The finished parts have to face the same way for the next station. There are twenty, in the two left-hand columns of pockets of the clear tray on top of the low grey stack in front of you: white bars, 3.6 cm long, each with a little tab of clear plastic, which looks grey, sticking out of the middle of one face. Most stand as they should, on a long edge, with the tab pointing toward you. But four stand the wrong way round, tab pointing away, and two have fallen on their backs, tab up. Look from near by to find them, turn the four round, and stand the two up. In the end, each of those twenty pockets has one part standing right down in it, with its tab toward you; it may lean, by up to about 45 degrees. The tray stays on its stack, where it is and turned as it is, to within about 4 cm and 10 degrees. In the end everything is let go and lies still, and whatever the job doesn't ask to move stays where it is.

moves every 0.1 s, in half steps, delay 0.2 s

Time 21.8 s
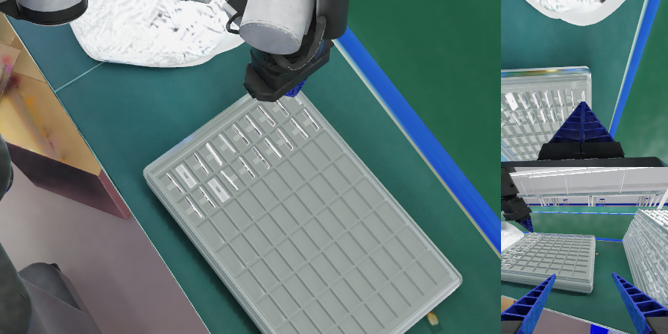C573 R513736248565530570573502432104e420671173 L513752352505600504579494561002e444682362

L502496501
L502496501
hold
L502502501
L501506498
L500510500
L498514499
L497516501
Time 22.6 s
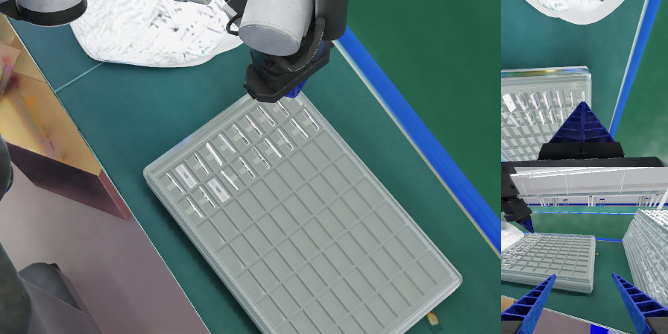C573 R513736248565530570573502432104e420671173 L513753352506600504579493561002e444682362

L498510499
L500504500
hold
hold
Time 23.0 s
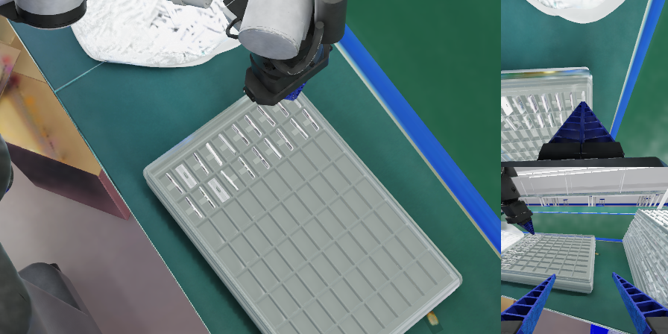C573 R513736248565530570573502432104e420671173 L513755352505600504579493561002e444683362

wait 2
L500500500500500500514
L500500500500500500509
L500500500500500500505
hold
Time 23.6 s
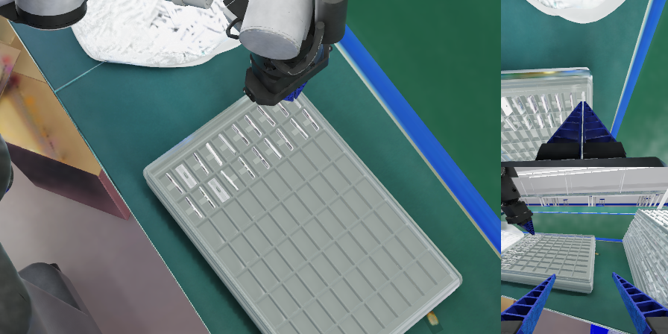C573 R513736248565530570573502432104e420671173 L513755352505600504579493561011e444683362

hold
hold
L500484500496500507500
L499470497490500513500
L484472476493498508500
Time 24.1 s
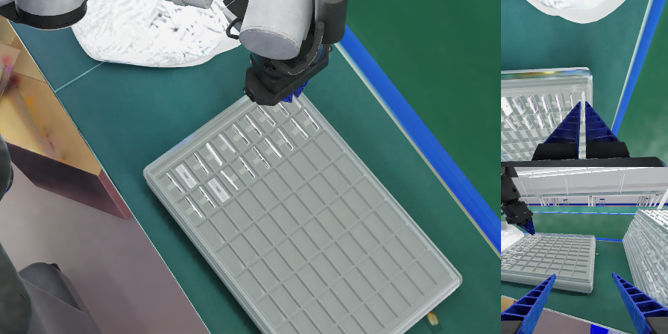C573 R513736248565530570573502432104e420671173 L513755352503600503580496560010e444683362

L464484455
L471496462
L471498462
L460498453e485502521
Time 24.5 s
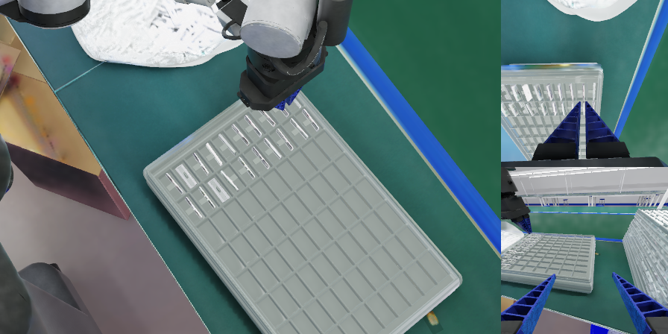C573 R513736248565530570573502432104e420671173 L509750345500600499579500561010e444682362

L458500445e488500521
L460502450
L458504445
L460508450
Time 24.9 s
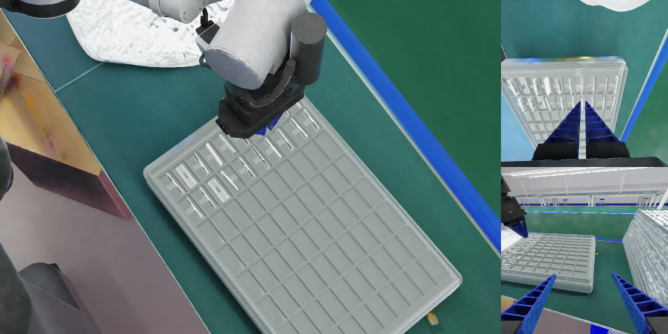C573 R513736248565530570573502432104e420671173 L501750335500600500579500562010e442683365

L474504470
L478506475e501486505
L479508476e503480507
L483504481
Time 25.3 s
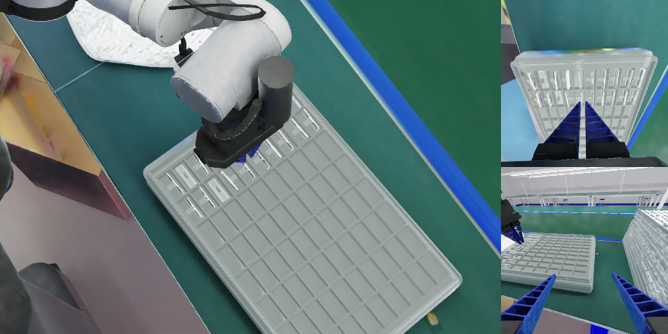C573 R513736248565530570573502432104e420671173 L495751326500600499579501562010e441685366

L487504483
L488504486
L488504488
L488504488e503484502
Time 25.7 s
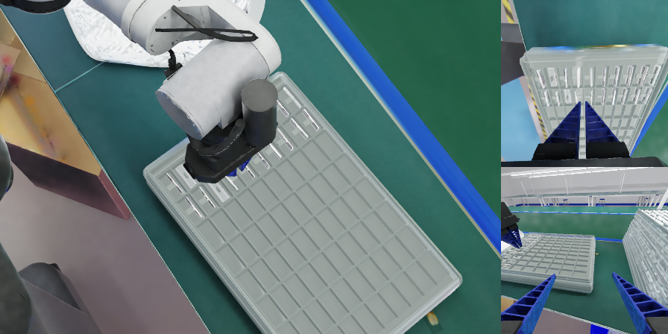C573 R513736248565530570573502432104e420671173 L493752323500600500579500561010e441683366

L490508489e505482503
L495508497
L495510497
L495506497
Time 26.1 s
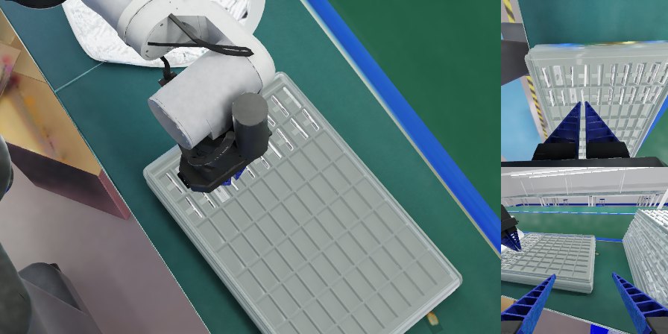C573 R513736248565530570573502432104e420671173 L491753321500600500579500561010e441681367

L497504498
hold
hold
hold
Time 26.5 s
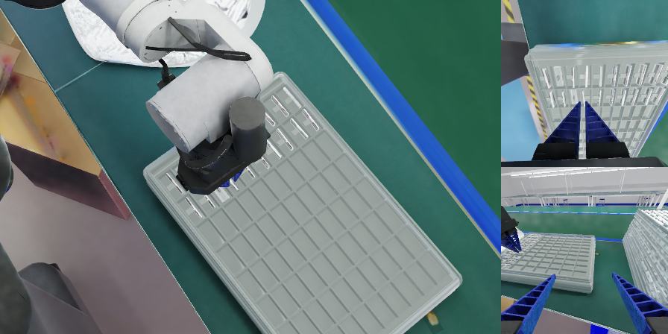C573 R513736248565530570573502432104e420671173 L491754321500600500579500561010e441682366

hold
L501504503
L504504505
L502506504
L500508500
L498508499
L500506500
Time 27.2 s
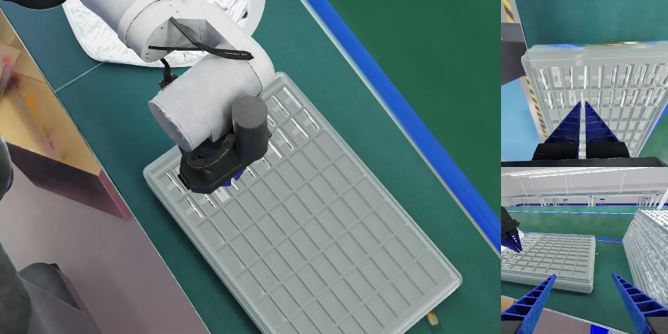C573 R513736248565530570573502432104e420671173 L491755321500600500579500561010e441682366

L500504500e504490500
L500504500e503488502
L501502503500500500491
L501502503500500500491
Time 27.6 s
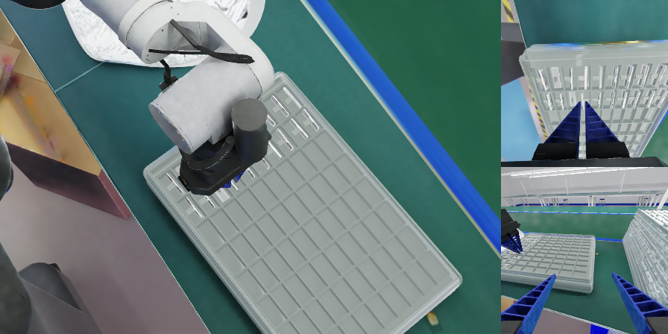C573 R513736248565530570573502432104e420671173 L491755321500600500579500561010e441681366

L502502504
L501502505
L501502505
L501502505
L501494505
L501486505
L502476504
L503470502
